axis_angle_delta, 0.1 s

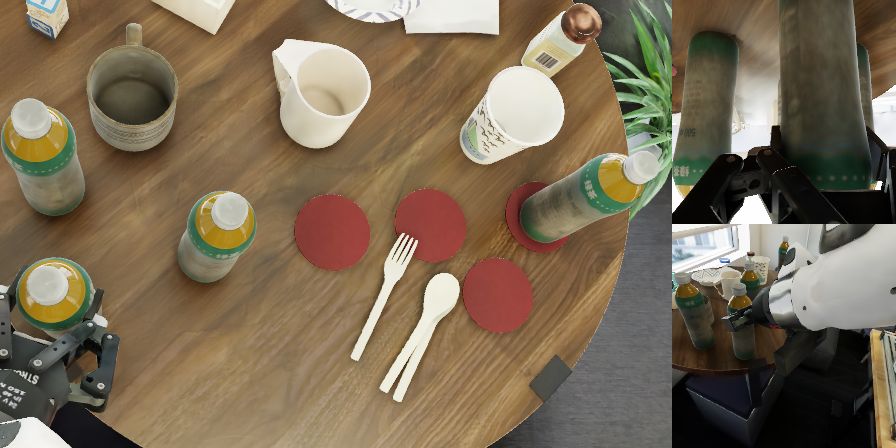R 553 263 136, 77 -28 -57, 34 94 0, 60. Camera 446 202 848, 22 -24 -95, -6 -97 24

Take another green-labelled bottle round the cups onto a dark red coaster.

position: 0.0 0.0 5.0; rotation: 0.15 0.97 -0.21 0.4; gripper: 2.0
